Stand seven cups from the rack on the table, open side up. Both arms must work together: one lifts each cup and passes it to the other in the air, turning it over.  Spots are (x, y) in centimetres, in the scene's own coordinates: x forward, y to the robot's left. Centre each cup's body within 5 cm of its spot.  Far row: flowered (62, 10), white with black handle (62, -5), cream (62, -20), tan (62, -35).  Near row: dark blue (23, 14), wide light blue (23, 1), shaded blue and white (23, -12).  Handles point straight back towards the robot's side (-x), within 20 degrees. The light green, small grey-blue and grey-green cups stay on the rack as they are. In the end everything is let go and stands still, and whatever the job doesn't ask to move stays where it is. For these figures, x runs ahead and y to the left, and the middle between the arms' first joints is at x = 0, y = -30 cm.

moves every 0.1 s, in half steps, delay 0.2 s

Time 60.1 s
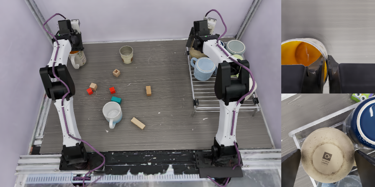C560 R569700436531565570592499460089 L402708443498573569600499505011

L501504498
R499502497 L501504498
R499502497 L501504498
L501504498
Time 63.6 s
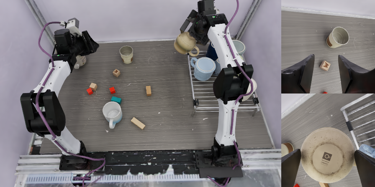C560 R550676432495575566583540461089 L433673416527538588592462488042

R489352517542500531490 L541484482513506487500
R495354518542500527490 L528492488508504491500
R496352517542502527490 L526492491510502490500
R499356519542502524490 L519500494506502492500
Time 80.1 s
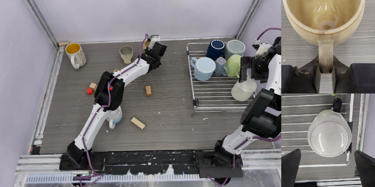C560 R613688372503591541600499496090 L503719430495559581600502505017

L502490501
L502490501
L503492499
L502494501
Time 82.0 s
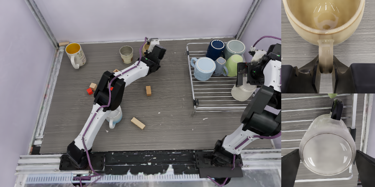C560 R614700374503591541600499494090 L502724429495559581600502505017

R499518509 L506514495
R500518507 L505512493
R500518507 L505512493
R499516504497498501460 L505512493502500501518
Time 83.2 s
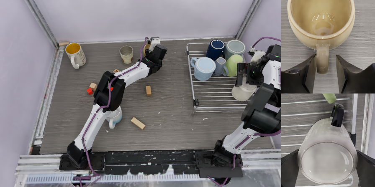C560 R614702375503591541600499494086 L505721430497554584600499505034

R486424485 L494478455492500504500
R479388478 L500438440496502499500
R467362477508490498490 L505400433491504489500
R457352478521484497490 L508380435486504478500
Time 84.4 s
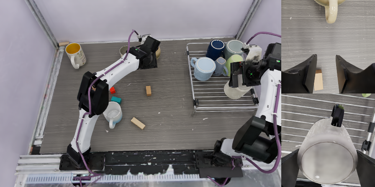C560 R595680364490583555599501516086 L499704407509578562599484505036

R422450505545462502490 L489444456470500470500
R418446507549460499490 L487442452467498467500
R429454508542464499490 L491452460470500473500
R418450502545462502490 L489446459468498469500
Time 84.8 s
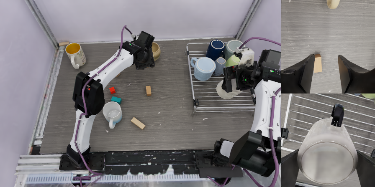C560 R585680362481575563596500529086 L497699400517585550596475510042

R416446506549460502490 L489444452467498467500
R429454508543466500490 L493454457470498473500
R420450504547462503490 L491446453467498470500
R418444507551462503490 L491440450467496467500
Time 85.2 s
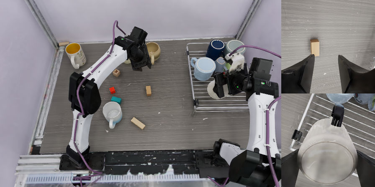C560 R574680359470567568590496543086 L494695395525589538593467517042

R431450509545466502490 L495450458471498471500
R420446504547464503490 L489446452468496469500
R416440506551462503490 L492442448465494466500
R429446508545468504490 L496450456471496471500
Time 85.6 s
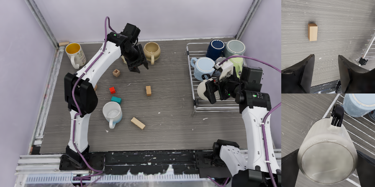C560 R565679357461559571584491554086 L491690390533590528589461525042

R421444502547468505490 L495444453468494469500
R419438505550468508490 L493438449465494466500
R431440506546472507490 L499446456470496470500
R426438505548470508490 L495442453468494469500
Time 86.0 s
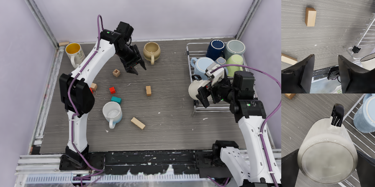C560 R554680355449550570574484565086 L490686384541590517583456534042

R427432508552472509490 L496438449465492466500
R439434512548478508490 L500444454470494470500
R425434504551472511490 L495442451467492467500
R426428510555474511490 L494444445460490466500
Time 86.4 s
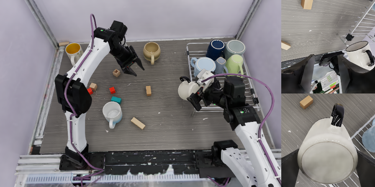C560 R542681352436541565562477575086 L488681379549587508576453544042

R441428513551480511490 L497456452464494471500
R428426509553476512490 L496454446461492469500
R425420514558474515490 L499452444458492466500
R438424516553480514490 L501458450463492470500
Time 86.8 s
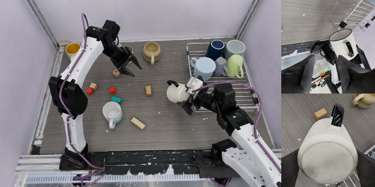C560 R533681350427534560552471580086 L486675375557582501569451553042

R426424513556474514490 L499448448461490469500
R428422516558476515490 L499446451460490466500
R435418514558478515490 L502452455463492470500
R438416516556478517490 L502454458465492469500
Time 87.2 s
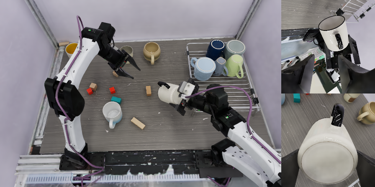C560 R523683350420527554543463582086 L486671368565576493562453563042

R446412519555480518490 L504456462467492470500
R448412520554480517490 L506458463468492473500
R449416514551480518490 L506458470470492473500
R456416508546480517490 L505462475474494475500
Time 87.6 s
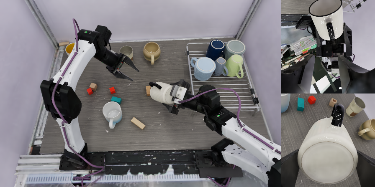C560 R516684352415521549536455582086 L485667364571569488555456571042

R461416507544482518490 L506466477476494479500
R465420505541484518490 L505468482477494480500
R468422505539486517490 L505468482479496481500
R468424505539486517490 L505470482480496479500
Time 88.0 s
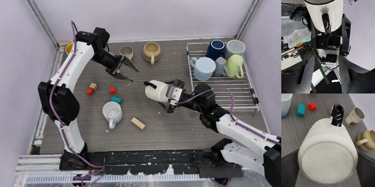C560 R512684353412517545532450581086 L486665361575565486551458575042

R468426505538486516490 L504470483480496479500
R473426504535488516490 L503472485482496480500
R479426503533490515490 L504472491485496483500
R483422500533492515490 L503476495487498484500
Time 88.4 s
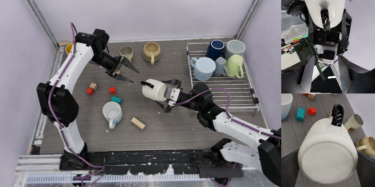C560 R509684354411515542529447580086 L486664359577562484549460578042

R486424500531492514490 L503478495489498485500
R487428498529492515490 L502480497489498485500
R488430499527492514490 L502480497490498486500
R488434499525494512490 L502482497492500487500
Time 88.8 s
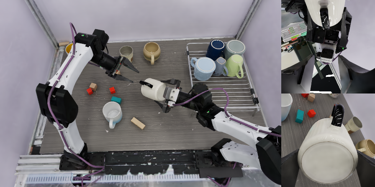C560 R508683354410513542529445579086 L486663359578561484548461579042

R492442502521496512490 L503486495492500490500
R493450503518498510490 L503490495493502493500
R498460503512500508490 L502496497495500497500
R499470504507502505490
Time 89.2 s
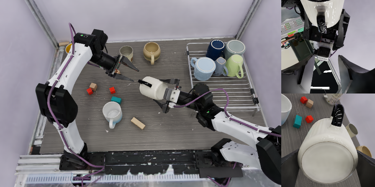C560 R507679354408506539528440575086 L487661359581556483545460580042

R499482504
R499492504 L499504502
R501502503 L499504502
R502508504 L499504502
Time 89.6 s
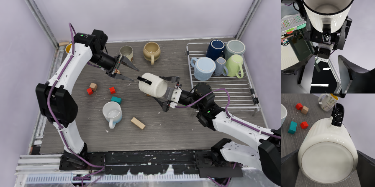C560 R507674354408502539530438572086 L487660359581555482545461580042

R502510504 L499504502
R501510503 L499504502
R502510501 L499504502
R502508501 L499504502
R502508501 L499504502
R502506501
R501504503
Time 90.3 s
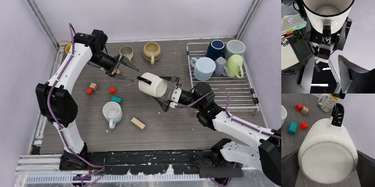C560 R507675354408503539529438573086 L487660359581555482545461580042

hold
hold
hold
hold
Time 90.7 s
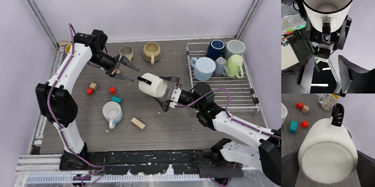C560 R507675354408503540530439573086 L487660359581555482545461581042

L510508500501502498500
L519514496503502495500
L536524493502502494500
L549526492505502493500
L561514488509504494500
L564506488513504492500
L554496491514502493500
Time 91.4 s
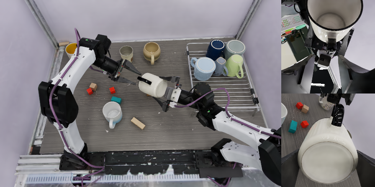C560 R507675354408504540529439573086 L491668358581555479545466583042

L542494495514500493500
L530488499513498495500
L523486499513498495500
L517484497512500496500
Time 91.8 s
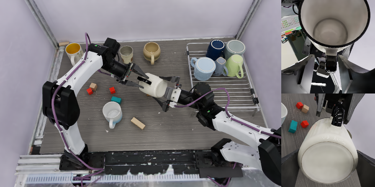C560 R507675354408504540529439573086 L497671357581554479545465582042

L513482495512502496500
L511482495512502496460
L509482494511502498460
L509482494511502498473
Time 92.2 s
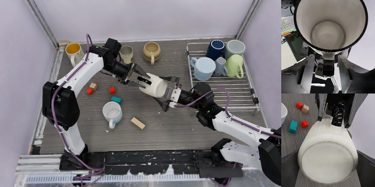C560 R507675354408504540529439573086 L498671357582554480544464582027

R503496502 L507482490508502498488
R503496502 L507484490508502498488
L507486490507502497488
R503502502500502500514 L507490493505504496490
